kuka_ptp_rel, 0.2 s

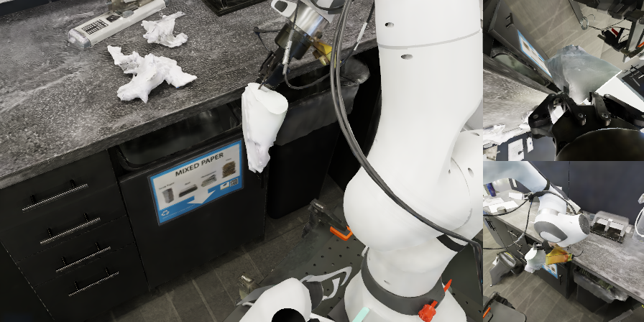R joints -21 28 -17 -114 49 107 -112, 488 -190 60, 13 68 -72, -72 57 41, 48. Camera -95 453 812, 46 -47 -75, -71 -70 0

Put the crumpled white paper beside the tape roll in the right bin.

PTP_REL {A1 -7.88, A2 4.35, A3 0.28, A4 0.39, A5 9.60, A6 -0.88, A7 -6.36}
GRIP(10.0)
